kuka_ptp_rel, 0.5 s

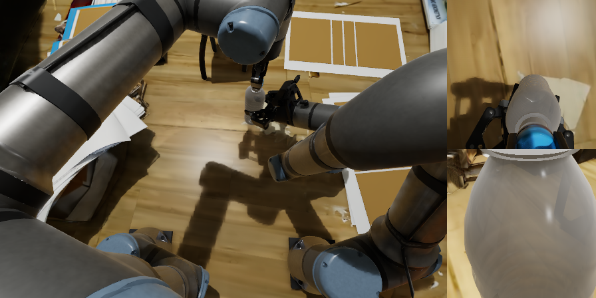R joints -70 -120 -141 44 124 -23, 474 -56 101, 43 75 -50, 87 -50 0, 58. L joints -110 -97 -94 -78 91 -99, 463 -59 249, 2 1 -100, 98 -20 1, 31. Camera 80 -5 757, 34 5 -94, 5 -100 -3

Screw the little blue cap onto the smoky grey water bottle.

R: GRIP(18.3)
L: PTP_REL {A1 0.02, A2 0.33, A3 -1.23, A4 1.67, A5 -0.07, A6 0.02}
L: GRIP(0.2)
